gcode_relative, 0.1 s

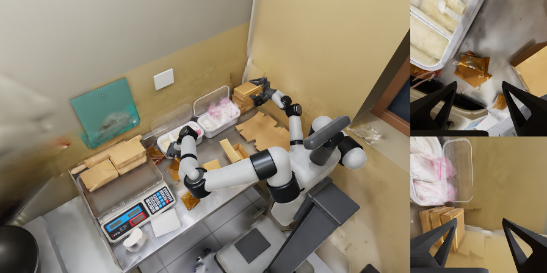R 535 -238 265, 94 27 -22, 23 -1 97, 89. L 479 241 103, 7 -11 -99, -83 -56 0, 89. Camera -211 623 1251, 50 -38 -78, -60 -80 1

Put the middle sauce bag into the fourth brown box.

T1 G91 G1 X0.0 Y0.0 Z0.0 A0.0 B0.0 C0.0 S89.8
T2 G91 G1 X3.3 Y1.6 Z0.1 A-0.1 B0.1 C1.0 S89.6
